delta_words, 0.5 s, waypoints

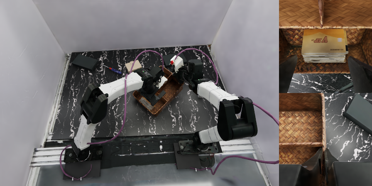R 201 722 560, -48 50 72, 69 -29 66, 5. L 43 778 430, 22 95 21, 69 0 -73, 90. Camera 868, -1 86 52, 100 1 0

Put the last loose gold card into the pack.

R right 17 down 48 away 17 tipnear 8 tipleft 9 close 5 L left 12 up 85 near 12 tipaway 6 ccw 1 tipright 7 open 1
